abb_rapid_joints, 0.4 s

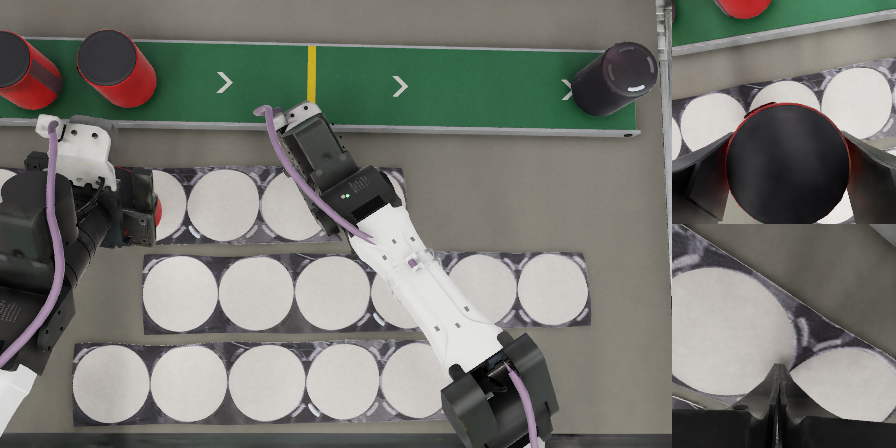R joints 33 136 112 -46 2 2, 430 -27 18, 29 18 -94, 51 -86 -1, 0. L joints -11 89 68 -24 -3 -1, 411 235 157, 70 -9 -71, -14 -99 -2, 81. Camera 303 -12 878, 10 -3 -99, 1 -100 3
T_ROB_R: MoveAbsJ [33.2,136.1,112.5,-45.7,1.6,2.2], vmax, fine, tool0;
T_ROB_R: g_MoveTo 0.0;
T_ROB_L: MoveAbsJ [-11.3,89.0,68.5,-23.7,-3.3,-1.4], vmax, fine, tool0;
T_ROB_L: g_MoveTo 80.6;

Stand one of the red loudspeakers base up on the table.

T_ROB_R: MoveAbsJ [32.8,136.8,110.8,-44.4,1.0,0.9], vmax, fine, tool0;
T_ROB_L: MoveAbsJ [-7.6,72.0,52.3,-20.6,-3.0,-1.8], vmax, fine, tool0;
T_ROB_L: g_MoveTo 59.9;
